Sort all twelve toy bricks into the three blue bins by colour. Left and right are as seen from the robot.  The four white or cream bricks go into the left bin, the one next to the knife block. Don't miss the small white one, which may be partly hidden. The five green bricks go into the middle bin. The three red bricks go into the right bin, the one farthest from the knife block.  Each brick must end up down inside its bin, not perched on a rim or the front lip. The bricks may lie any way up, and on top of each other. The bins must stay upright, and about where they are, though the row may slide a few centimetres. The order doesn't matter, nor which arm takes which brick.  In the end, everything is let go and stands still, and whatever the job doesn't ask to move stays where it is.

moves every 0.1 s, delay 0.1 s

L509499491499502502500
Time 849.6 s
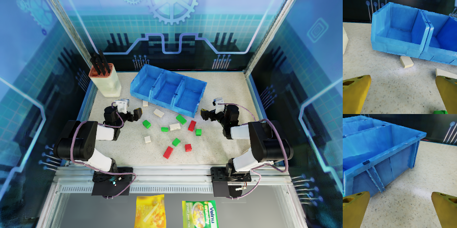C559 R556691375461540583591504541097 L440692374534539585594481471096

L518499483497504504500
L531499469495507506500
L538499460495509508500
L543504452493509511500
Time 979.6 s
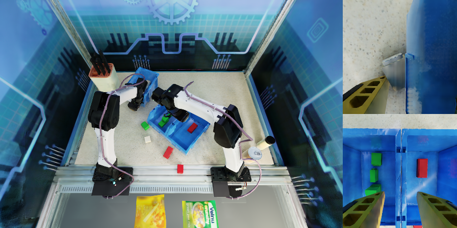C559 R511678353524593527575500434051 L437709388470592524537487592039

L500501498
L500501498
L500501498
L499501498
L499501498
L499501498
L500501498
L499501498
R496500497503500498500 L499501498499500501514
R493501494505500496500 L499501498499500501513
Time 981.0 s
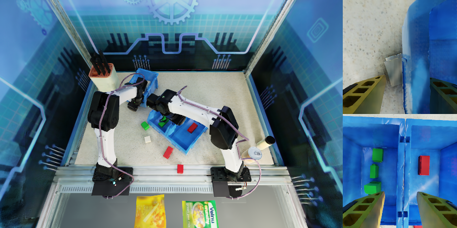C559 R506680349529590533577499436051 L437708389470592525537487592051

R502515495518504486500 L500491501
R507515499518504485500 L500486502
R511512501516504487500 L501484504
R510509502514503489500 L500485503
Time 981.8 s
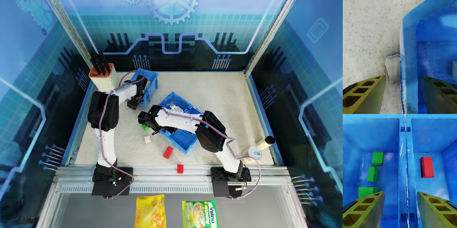C559 R504687348543576549575501434051 L437705389470592524537488592051

R507502498504500495500 L500492502
R507502497503500495500 L500493502
R507502497503500495500 L500494502
R505502497502500496500 L500494502
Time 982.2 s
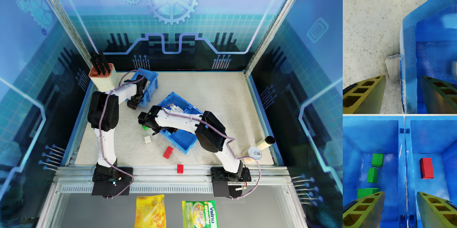C559 R505687348544574550575501434051 L437704389470592524537488592051

R504500498501500497500 L499496501
R504499499
R504499499
R503499499
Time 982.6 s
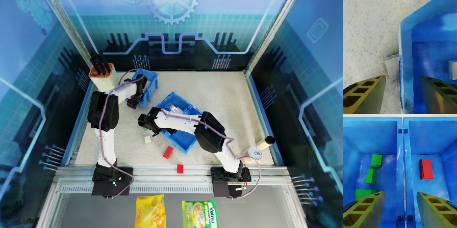C559 R506688347546572552575500434051 L437703389470592523537489592051

R502499499
hold
hold
hold
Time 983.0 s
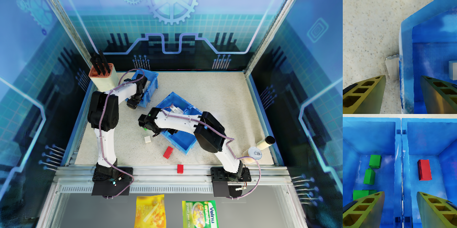C559 R506688347546572551575499434051 L437703389469592524537489592051

hold
R500499500500500501466 L500500501501500500461
R500499500500500501466 L501500501501500500461
R499500500500500501483 L501501501501500500481
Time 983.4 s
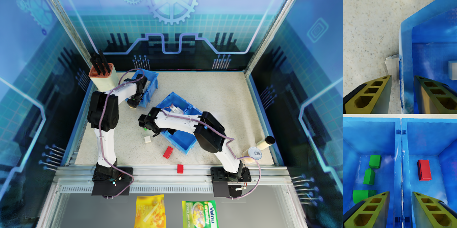C559 R506688347547572551575499434029 L437703389469592524537488592023

R499500501500500501495 L500501500
R499500501500500501495
R499500501500500501495
R499500501500500501478 L500501500500500500486
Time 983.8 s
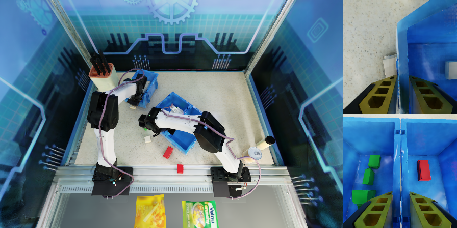C559 R506688347547572551575499434023 L437703389469592524537488592014

L500501500500500500486
L500501500500500500487
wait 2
R500499506 L501501502
R502499512 L502500504
R503498520500498501490 L504500508
R505498529500497501490 L505499512
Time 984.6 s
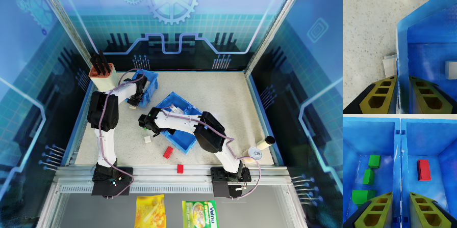C559 R506688347547572551575499434023 L437702389469592524537488592014

R506497538500495501490 L508499516
R506497543501493501490 L510503519
R504497544501491502490 L510508518
R500500500500500500490 L500500500500500500490
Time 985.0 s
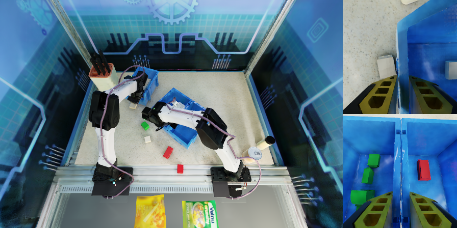C559 R509688356546572552577498436023 L439700394470592525537487592014

R500500500 L500500500
R500500495
R500500496 L501496504
R500500496 L501496505
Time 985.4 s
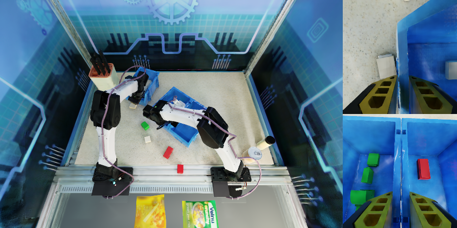C559 R509688357545572552577498436023 L439701392469592523537490592014

R500500496 L501496505
R501496498 L502495506
R501492501 L503495508503500499490
R501489507 L504494510504500499490
R501485514 L505494513505501499490
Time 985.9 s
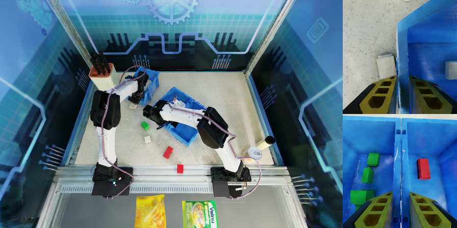C559 R509688357545573552577498436023 L439701392469592523537490592014

R500484522500499499490 L507494515506501499490
R501484529501497499490 L509495517507501499490
R502485534502494498490 L511496519507501499490
R501486536503492497490 L512498520507501499490
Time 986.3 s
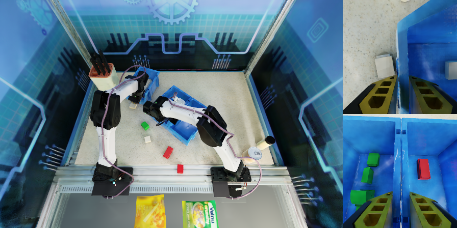C559 R509686362545575549577497436023 L440700394470592525538487592014

R497488539504490498490 L512500521507501499490
R495489541505489499490 L511505520506501499490
R494490542505489499490 L510508519504500499490
R493491543505489499490 L509511519
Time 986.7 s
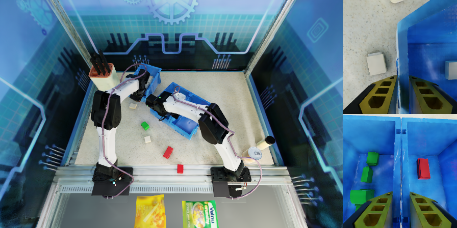C559 R510686369541575552581496441023 L442698397471591530539483591014

R492491543506488499490 L509512518
R492492543506488499490 L508513515
R492492543505488499490 L507512512
R492493543505489500490 L506512511
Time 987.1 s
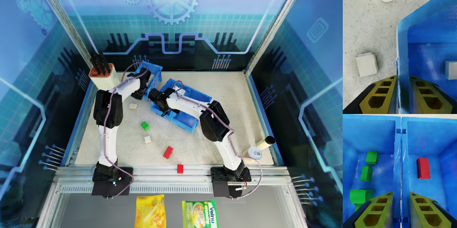C559 R510687378537574556586495449023 L444698401472591532539481590014

R492493543505489500490 L505512508
R492493542505489500490 L504512506
R491492534505490501490 L503512504
R491493532505492501490 L503512503
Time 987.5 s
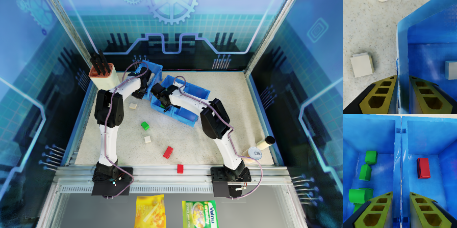C559 R510687386534574558589495454023 L444698402472590532539480590014

R492493530504493500490 L503512503
R492494529504494500490 L503512503
R494495528504496500490 L503510503
R495495526504497500490 L502506502
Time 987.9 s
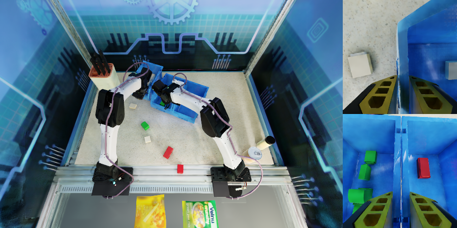C559 R509687391531574560591495458023 L445701402471591531539482590014

R496495524504497500490 L500501502
R497495522504497500490 L499498502
R498495521504497500490 L499498502
R499495523504498500490 L500498502
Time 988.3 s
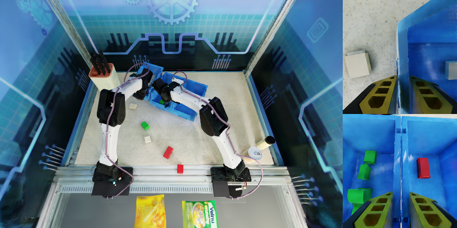C559 R508687393530574560591496459023 L445702402471591531538482591014

R498496522504498500490
R498495519504498500490
R499495516504498499490
R499495515503498499490
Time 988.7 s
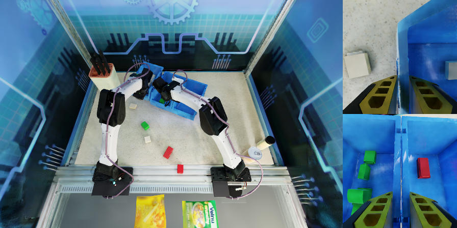C559 R508687395530574560591496459023 L445701403471591531538481590014

R499495515503498499490
R499495515504498499490
R499496512504499500490
R499496510504500500490
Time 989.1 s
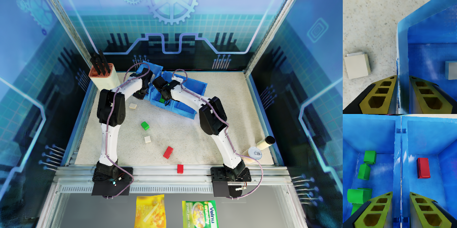C559 R508687396529574561592495461023 L444701403470590532537481591014

R499497508503501501490 L501501498
R499497507503501501490 L501501498
R499497505503502501490 L502502497
R499497503503501501490 L503502497
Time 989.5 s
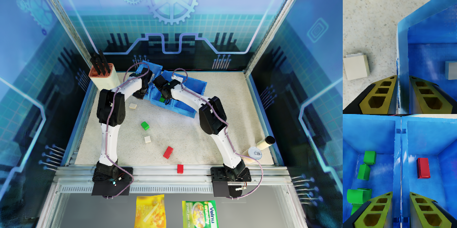C559 R508687398529573561592495462023 L444701404470590532537480591014

R499497502503501501490 L502502496
R499497502503501501490 L502502496
R499497502503501501490 L502502496
R499497502503501501490 L502502496
R499497502503501501490 L502502496
R499497502 L502502496
R500498502 L502502496
R500498501 L502502497
R499497501 L502502496
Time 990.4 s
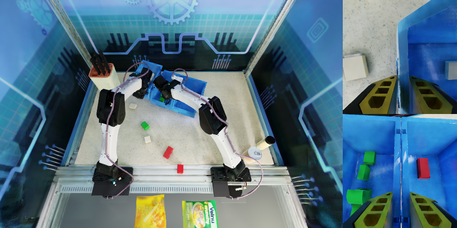C559 R508687399529573562592496462023 L444701404470590533537479591014

R500497500 L502502495498502500490
R500496500 L502502495498502501490
R500497500 L501502495498502501490
R499497500 L502502494497502501490
R498497501 L502503492496503501490
R497498502 L503503490494503501490
R496498503 L503504489493504501490
R495499503 L504506487492504502490
R494500504 L504507486492504502490
R494500505 L504508485491504502490
R493501505 L505510484491504502490
